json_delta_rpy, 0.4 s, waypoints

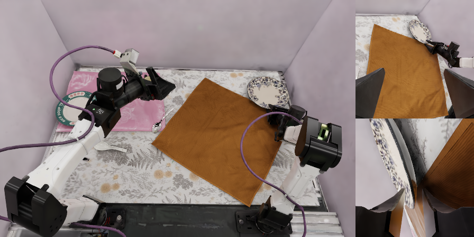R 503 -428 23, 85 -16 -50, -49 11 -87, 27. L 374 78 326, 72 -68 -14, -49 -64 58, 93. Camera -96 28 878, 52 -1 -85, 2 -100 2

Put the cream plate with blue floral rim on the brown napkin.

{"right": {"position": {"x": 3.4, "y": 1.6, "z": -1.0}, "rotation": {"roll": -0.6, "pitch": -0.5, "yaw": 0.2}, "grip": 0.28}, "left": {"position": {"x": 0.0, "y": 0.0, "z": 0.1}}}
